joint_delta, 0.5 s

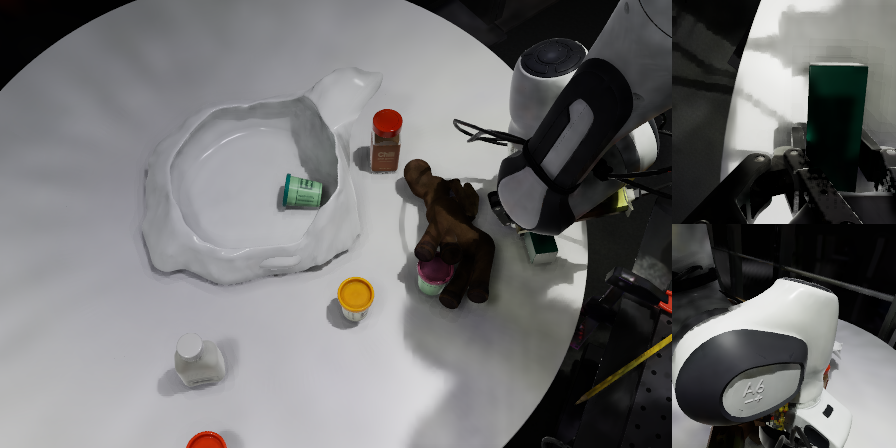R joints 0 28 -18 -147 11 166 26, 349 -157 18, -18 -4 -98, 79 59 -17, 37. Camera 349 443 929, 25 -43 -87, -87 -49 0

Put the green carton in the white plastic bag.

R512487490488498501509463
